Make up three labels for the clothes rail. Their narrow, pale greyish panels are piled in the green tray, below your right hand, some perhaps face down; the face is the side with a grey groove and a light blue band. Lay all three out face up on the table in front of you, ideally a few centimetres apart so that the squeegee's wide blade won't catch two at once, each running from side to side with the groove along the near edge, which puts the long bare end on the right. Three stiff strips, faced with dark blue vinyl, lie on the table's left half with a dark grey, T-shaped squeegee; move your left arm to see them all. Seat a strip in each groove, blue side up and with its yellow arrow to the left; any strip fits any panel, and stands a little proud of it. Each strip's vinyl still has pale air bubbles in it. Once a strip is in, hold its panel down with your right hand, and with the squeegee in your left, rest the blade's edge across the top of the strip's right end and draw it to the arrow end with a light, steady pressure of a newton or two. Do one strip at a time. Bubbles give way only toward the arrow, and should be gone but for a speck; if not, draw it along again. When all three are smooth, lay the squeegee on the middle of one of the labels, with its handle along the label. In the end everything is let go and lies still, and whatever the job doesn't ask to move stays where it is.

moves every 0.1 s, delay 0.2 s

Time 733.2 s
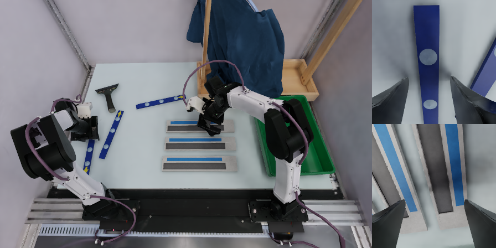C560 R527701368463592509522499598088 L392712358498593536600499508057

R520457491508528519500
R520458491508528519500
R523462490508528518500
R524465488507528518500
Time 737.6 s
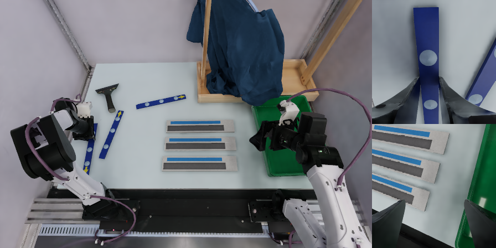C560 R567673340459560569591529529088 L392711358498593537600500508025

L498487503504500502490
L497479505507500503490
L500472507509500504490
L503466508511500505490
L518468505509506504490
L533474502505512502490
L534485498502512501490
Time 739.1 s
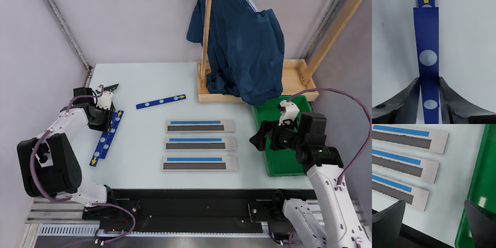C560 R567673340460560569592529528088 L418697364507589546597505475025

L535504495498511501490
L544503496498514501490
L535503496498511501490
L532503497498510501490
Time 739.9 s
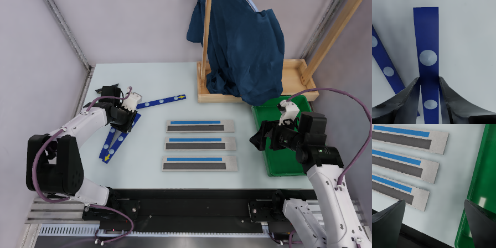C560 R567672340460560570592529528088 L441697363518590540586505450025

L534501504499511500490
L543500505499514501490
L535501503499511500490
L534502502498511501490
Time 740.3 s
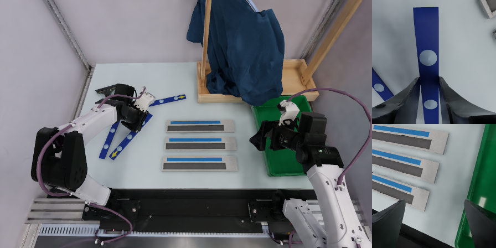C560 R567672340460560569592529528088 L452697365523590537580505440025

L534502502498512501490
L543502504498515501490
L535502502499512500490
L535503500498513500490
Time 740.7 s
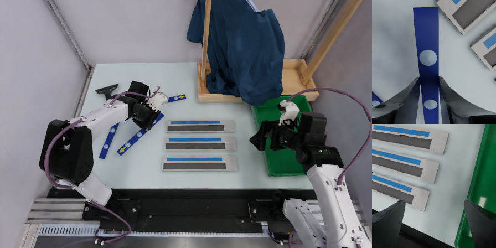C560 R567672340460560569592529528088 L463697367526591533571505430025

L535502500498513500490
L544501503498516500490
L537502500498513500490
L537503498497514500490
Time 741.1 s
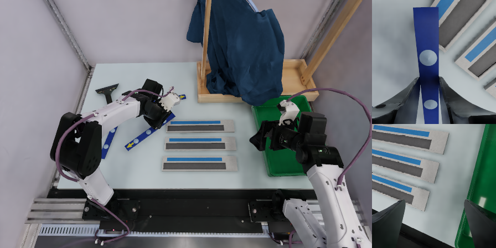C560 R567672340460560569592529528088 L474697368529591530562506422025

L536503498497514500490
L544503500497516500490
L535503498497513499490
L537504495497514500490
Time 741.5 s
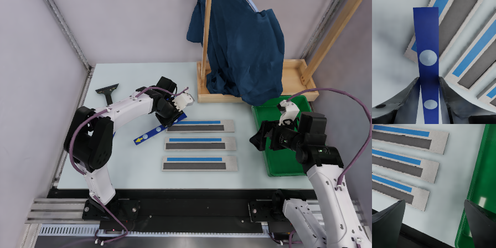C560 R567672340460560569592529528088 L483697369532591526553505415025

L537504495496515500490
L543503499497517500490
L549506498496520500490
L547509494495521501490
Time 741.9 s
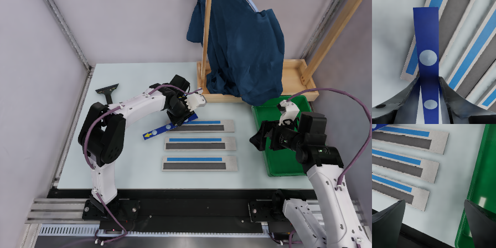C560 R567672340460560569592529528088 L495697371534592521541505409025

L538509493495519501490
L531510492495518501490
L524511491495517501490
L522509493495516501490
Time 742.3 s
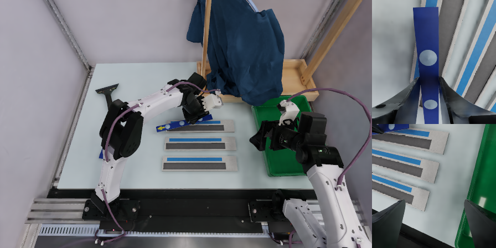C560 R567672340460560569592529528088 L509698373537592513524505403025

L519510492496515500490
L513508491496511500490
L509509489496509500490
L509508491496507500490
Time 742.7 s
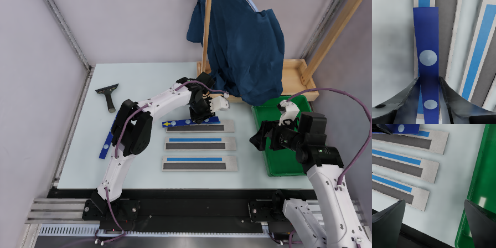C560 R567672340460560569592529528088 L515700373538592507510504401026

L511509494497506500490
L512510493496506500490
L511510492496505500490
L508510492496504500490
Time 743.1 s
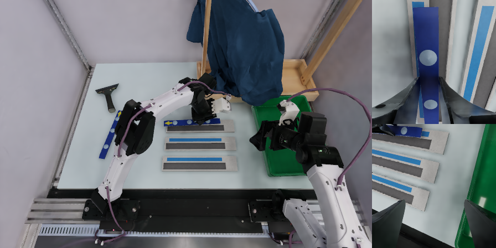C560 R567672340460560569592529528088 L517702373537593505505503400026

L506510491497503499490
L504508492497502499490
L504507492497502499490
L504507492497502499490
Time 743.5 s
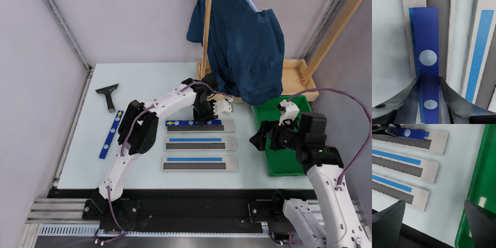C560 R567672340460560569592529528088 L518703373537593503503502400026

L504507493497502499490
L504507492497502499490
L504507492497502499490
L504507493497502499490
L502507494
L501507496
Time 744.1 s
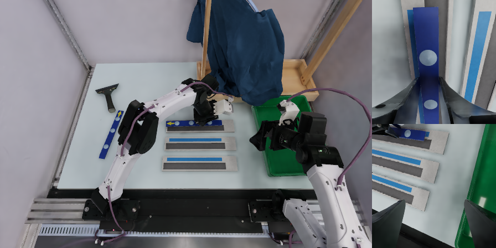C560 R567672340460560569592529528088 L519703372538592502502501400026

L499505499
L500502501
hold
L500498502
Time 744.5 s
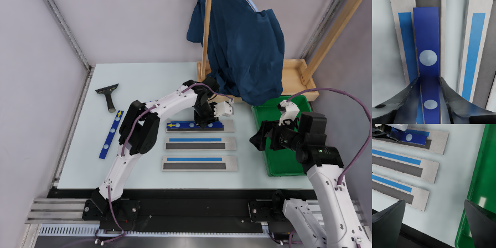C560 R567672340460560569592529528088 L519705371538593499501499400026

L500498502
L500498501
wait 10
L500500501
L501501500
L503504500
L505506499501499501490
L504506499
L504507498
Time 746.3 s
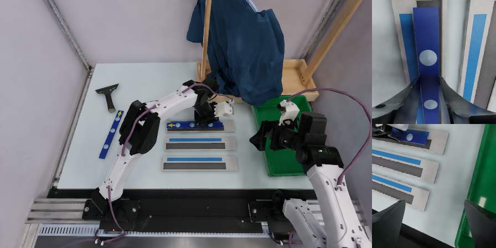C560 R567672340460560569592529528088 L520705371539592500501500400026

L503509498
L501509499
L500509500
L499509499500498502490
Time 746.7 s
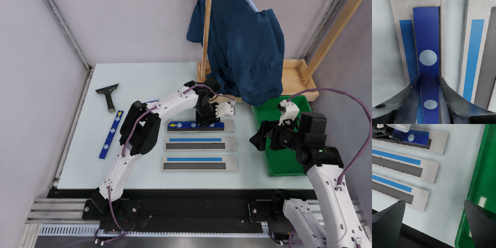C560 R567672340460560569592529528088 L521705371539592500500500400026

L499509499499498502490
L498509499499498503490
L499507500500498502490
L499506500
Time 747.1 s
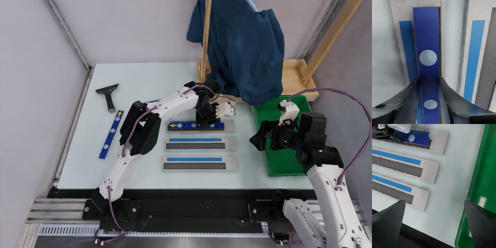C560 R567672340460560569592529528088 L521706371539592500500501400026

L500504500
L499503500
L499502500
L499502500
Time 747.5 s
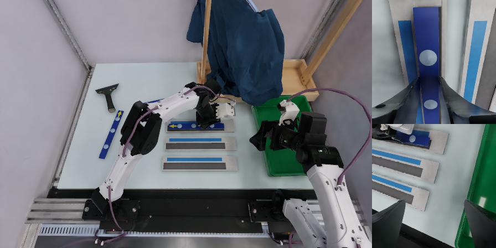C560 R567672340460560569592529528088 L521707371538592501501501400026

hold
hold
hold
hold
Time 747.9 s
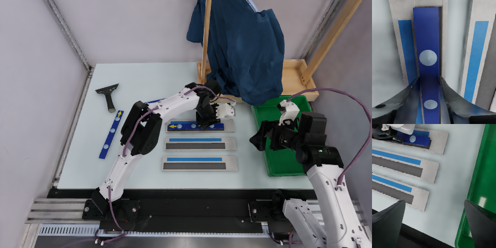C560 R567672340460560569592529528088 L521707371538593501502501400026

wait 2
L500501500
hold
L499503499499500501490
L499504499
L499506499
L499505499499500501490
L499504499
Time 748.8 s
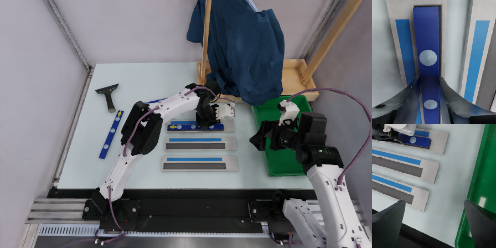C560 R567672340460560569592529528088 L521708371537593501502500400026

L500503500
hold
hold
hold
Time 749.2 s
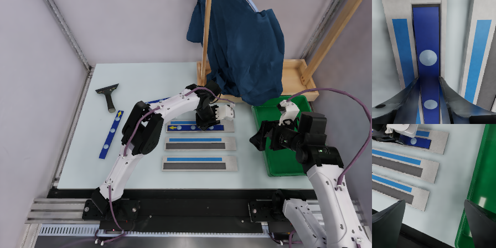C560 R567672340460560569592529528088 L521710370537593500502499400026

hold
L500501500499500501514
L500501500499500501511
L500501500499500501511
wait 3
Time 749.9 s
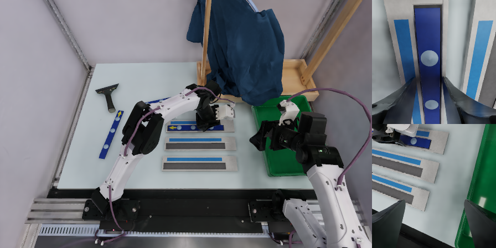C560 R567672340460560569592529528088 L521710371537593500502500400036

L499499499500500500500
L500497499
L500493500501500499500
L501488500502500498500
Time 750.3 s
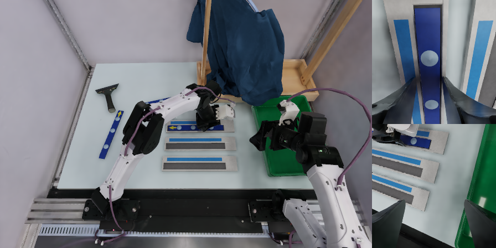C560 R567672340460560569592529528088 L521710371536593500502499400036

L502482501502500497500
L502475501503500496500
L496466501502494497500
L489456501502487498500
L476450501501483499500
L465444501502481499500
L459444501503481499500
L452452503503480499500
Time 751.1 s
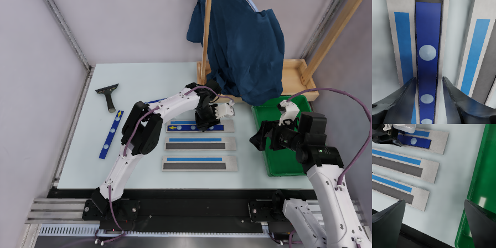C560 R567672340460560569592529528088 L519707369535594501510497401036

L449462504502481500500
L448470502502481500500
L463475502503486499500
L463477503503487499500
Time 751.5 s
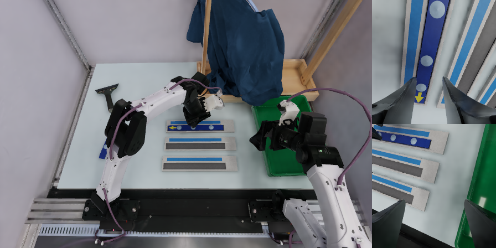C560 R567672340460560569592529528088 L506698369532594506527497404036

L463476505505487498500
L455478505504485499500
L463478506505487498500
L464477509506487498521
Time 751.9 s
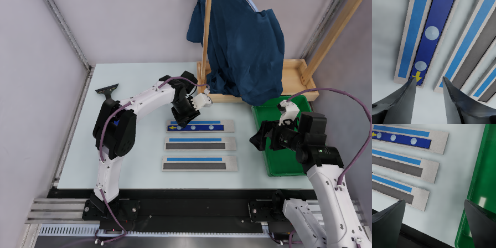C560 R567672340460560569592529528088 L494697368529596506539494408036

L463479506506487498521
L455481505505485499515
L463481505506487499500
L462480508507487499500
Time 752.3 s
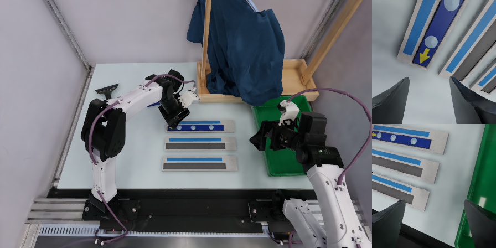C560 R567672340460560569592529528088 L483696368526596508550494414057

L462481506507487500500
L455483504506485500500
L463483504506488500500
L461483505506487500500
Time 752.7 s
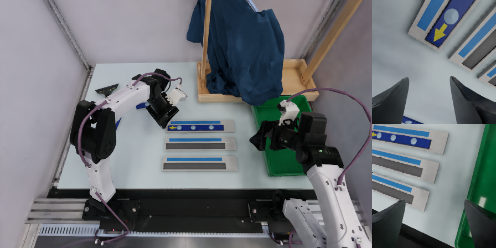C560 R567672340460560569592529528088 L471696369523597511561494421057

L461483505506487500500
L454485503505485501500
L462485503505488501500
L460484503505487501500
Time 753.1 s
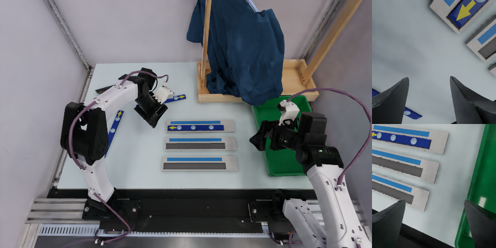C560 R567672340460560569592529528088 L460695369520597513570495429057

L460485501504488501500
L454486498504486502500
L462486498504488502500
L460487496503487502500
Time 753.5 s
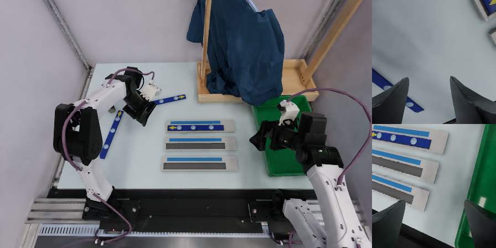C560 R567672340460560569592529528088 L447695371517597516580495440057

L460489497503487502500
L456491496502486502500
L452497495501482503500
L455502495501482504500
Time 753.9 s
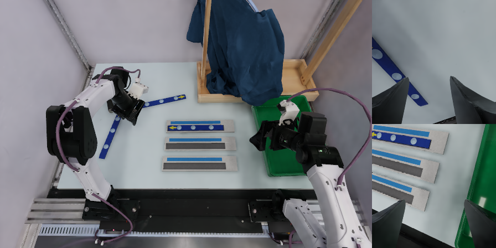C560 R567672340460560569592529528088 L435695371514598517587496451057

L464505495501484504500
L471507497502486503500
L476508500502487503500
L478509501502489503500
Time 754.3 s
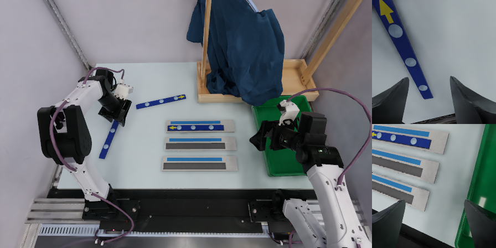C560 R567672340460560569592529528088 L424697370509598517593498464057

L481509501502490503500
L484508500502492503500
L486505500502493502500
L487504501502493502500
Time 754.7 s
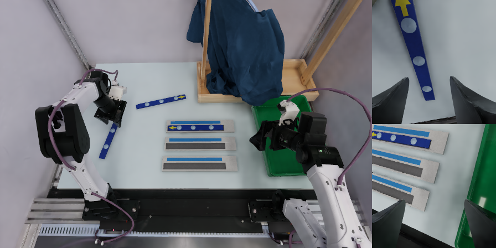C560 R567672340460560569592529528088 L419700370506598517596498474057

L487504501502493502500
L486505500502493502500
L487504500502494503500
L489502500502495502500
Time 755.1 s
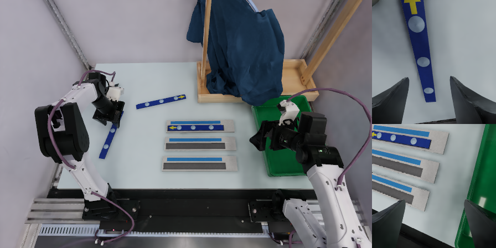C560 R567672340460560569592529528088 L417701370505598517598499478057

L492501500502497502500
L494500500502498502500
L494499499502498502500
L494499499502498502500
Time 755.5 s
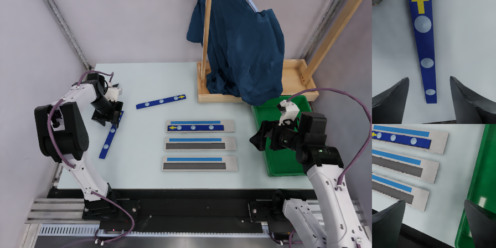C560 R567672340460560569592529528088 L416702370504598517598499481057

L494499499502498502500
L495498499502498502500
L496496500
L497495502
L499494502
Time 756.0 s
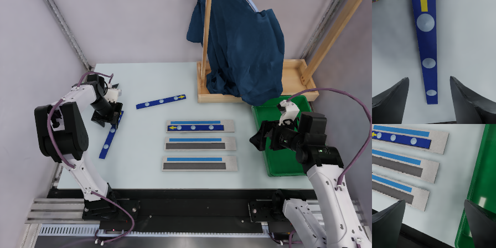C560 R567672340460560569592529528088 L415704369502599517598501482057

L500494502
L500494501
L500495501
L501497500
